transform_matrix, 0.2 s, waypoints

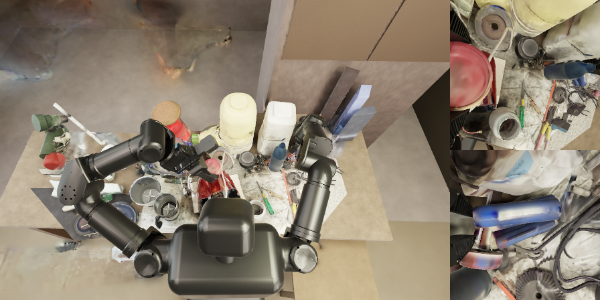R 558 -365 65, -5 21 -98, -81 56 16, 21. L 330 48 328, 21 -48 -85, -92 -39 -1, 77. Camera -88 2 1229, 49 0 -87, -1 -100 0
right matrix: -0.580 -0.813 -0.051 0.558 -0.802 0.559 0.211 -0.365 -0.143 0.163 -0.976 0.065; gripper: 0.021
left matrix: 0.329 -0.921 0.210 0.330 -0.786 -0.390 -0.480 0.048 0.524 -0.007 -0.852 0.328; gripper: 0.077

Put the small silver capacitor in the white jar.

right matrix: -0.598 -0.800 -0.045 0.556 -0.788 0.578 0.211 -0.363 -0.143 0.162 -0.976 0.059; gripper: 0.020
left matrix: 0.344 -0.916 0.208 0.330 -0.784 -0.402 -0.473 0.049 0.517 0.000 -0.856 0.327; gripper: 0.060
